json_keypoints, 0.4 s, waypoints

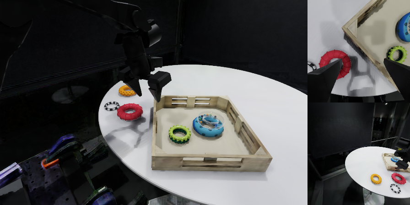R 453 49 94, 20 -12 -97, 6 -99 14, 83. Camera 132 -323 367, 58 62 -52, 73 -68 -1
{"arm": {"points": [428.4, 63.1, 210.4, 450.1, 99.3, 86.9, 455.9, -2.3, 100.8]}}

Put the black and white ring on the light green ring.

{"arm": {"points": [414.5, 155.4, 182.0, 393.0, 190.7, 58.0, 457.2, 110.3, 67.0]}}
